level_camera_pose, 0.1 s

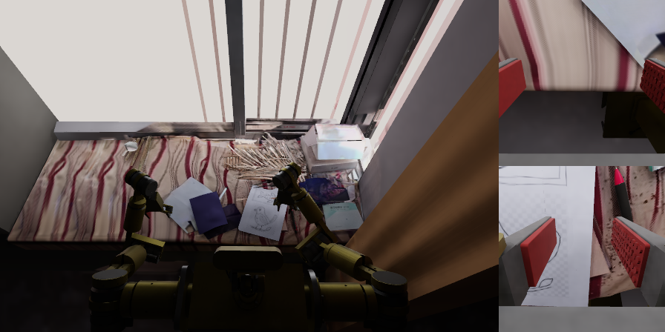R 164 1285 630, -2 100 -1, 97 1 -26, 45. L -426 1244 576, 2 100 1, 100 -2 1, 83. Camera 1358, 0 82 57, 100 1 0
R541821407498600499597501474045 L393811394502600501600498501083

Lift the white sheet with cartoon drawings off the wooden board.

R541821407499600500596501474045
